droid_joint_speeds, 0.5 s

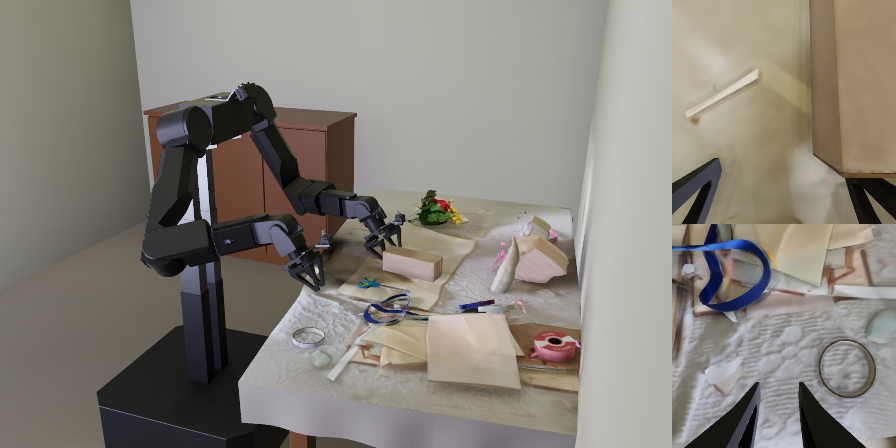R joints -16 41 21 -104 -38 -28 69, 456 -333 107, 56 -3 -82, -5 -100 0, 29. L joints 26 -12 -32 81 21 17 -63, 528 123 23, 55 -11 -83, -21 -98 -1, 94. Camera 997 -1661 795, -33 88 -34, 94 35 0

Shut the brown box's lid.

[0.00, 0.00, 0.00, 0.00, 0.00, 0.00, 0.00, 0.70, 0.00, 0.00, 0.00, 0.00, 0.00, 0.00, 0.00, 0.05]
